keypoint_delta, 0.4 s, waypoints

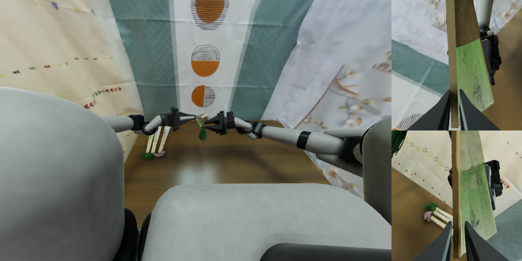R 35 332 356, -99 -1 -14, -11 -58 81, 14. L -10 301 374, 99 -1 13, 8 81 -59, 10. Base. Camera 533, 0 72 70, 100 0 0

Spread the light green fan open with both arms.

R512521472498484511501510493 L505475522500494509502505490 B500500500
